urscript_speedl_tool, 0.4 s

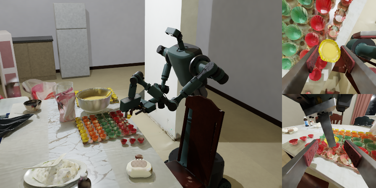R -49 731 1635, -71 14 -69, -70 0 72, 48. L -85 738 1601, -15 96 24, 72 -6 70, 38. Camera 827, 0 34 94, 100 0 0

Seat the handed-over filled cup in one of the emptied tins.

speedl(in_tool([-0.053, 0.274, -0.056, -0.58, -0.04, 0.19]), a=5) # right
rq_move(114) # right
speedl(in_tool([0.000, -0.001, 0.000, 0.00, 0.00, 0.01]), a=5) # left
rq_move(152) # left
